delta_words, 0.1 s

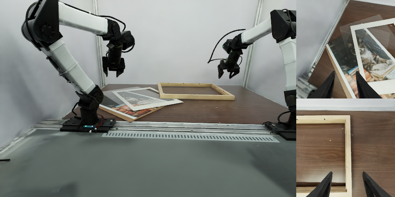R 499 184 1014, 0 88 47, 100 1 -2, 67. L -184 135 800, -26 78 56, 94 9 31, 48. Camera 303, 0 31 95, 100 0 0

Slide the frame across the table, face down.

R right 1 down 22 away 19 tipnear 7 ccw 1 close 1 L left 11 down 6 near 12 tipnear 4 ccw 6 tipright 2 close 10
